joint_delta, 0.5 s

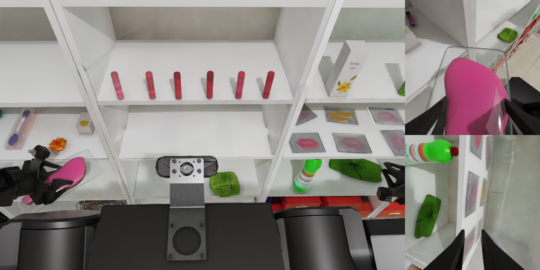R joints -18 109 82 -101 -5 -42 -19, 283 -556 60, 91 19 -38, 37 8 92, 21. L joints 32 -108 -67 124 69 -18 1, 263 344 59, 56 -55 -62, -71 -71 -2, 63. Camera -144 -15 715, 65 -2 -76, -2 -100 1

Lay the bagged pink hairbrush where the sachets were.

R500500500500500500500501 L518739585604469542253484
